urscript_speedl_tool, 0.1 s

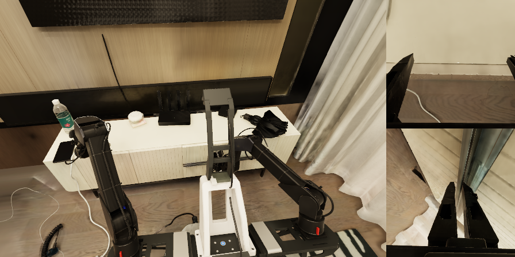R 227 939 761, 40 57 72, -10 -76 65, 6. L -492 713 685, -13 63 76, 99 -1 17, 100. Camera 1066, 0 65 76, 100 0 0

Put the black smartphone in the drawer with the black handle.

speedl(in_tool([0.000, 0.000, 0.000, 0.00, 0.00, 0.00]), a=5) # right
rq_move(255) # right
speedl(in_tool([0.039, -0.226, 0.045, 0.05, 0.07, -0.06]), a=5) # left
rq_move(0) # left
